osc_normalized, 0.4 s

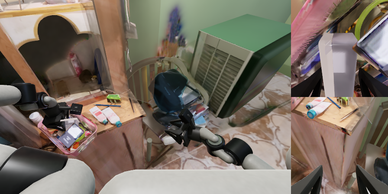R 400 -39 46, 49 77 -40, 84 -53 0, 49. L 423 428 32, 0 -4 -100, -99 -13 1, 51. Base. Camera 66 61 578, 69 1 -72, 0 -100 -1

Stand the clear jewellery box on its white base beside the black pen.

[0.000, 0.000, 0.000, 0.000, 0.000, 0.000, -0.09, 0.002, 0.015, 0.004, 0.011, -0.011, 0.014, 0.38, 0.000, 0.000, 0.000]
